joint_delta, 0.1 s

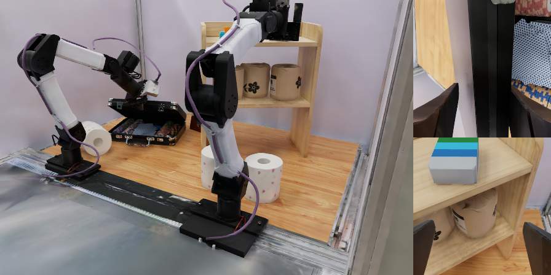R joints 1 63 82 -19 -1 1, 358 -297 467, 100 3 -1, 3 -100 -1, 88. L joints -8 73 49 -22 6 70, 353 264 160, 67 -22 -71, -74 -22 -63, 45. Camera -668 -616 553, 80 45 -38, 49 -87 0

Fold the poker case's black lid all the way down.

R499497500504502499501 L447438313732415481505
